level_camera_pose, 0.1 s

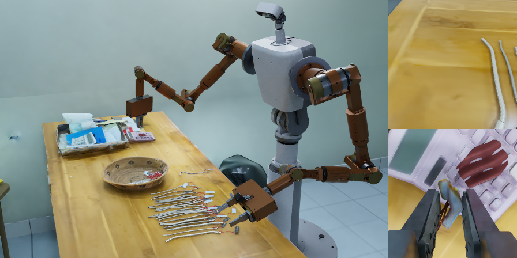R -293 781 2207, -5 100 4, 62 0 79, 12. L 111 771 1267, -86 38 -33, -37 -3 93, 84. Camera 874, 0 34 94, 100 0 0
R427695802495600504562500579012 L528693567414538467463497593084

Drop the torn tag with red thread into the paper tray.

R409693803491599505555501584000
